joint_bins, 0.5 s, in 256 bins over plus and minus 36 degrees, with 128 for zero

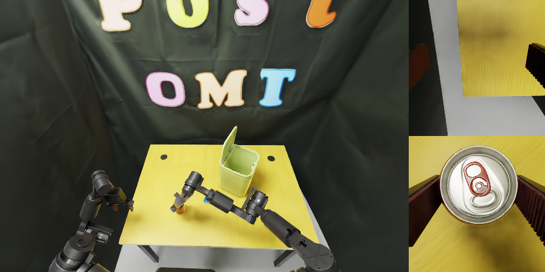R joints -26 100 59 -68 30 91 19, 425 145 87, 23 27 -94, 74 -67 -1, 65. L joints 51 72 -96 -112 -48 142 -49, 369 459 127, -2 -2 -100, -1 -100 2, 86. Camera -84 -62 1216, 70 4 -71, 3 -100 -3

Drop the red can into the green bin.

128 128 128 128 128 128 128 179 128 128 128 128 128 128 128 255
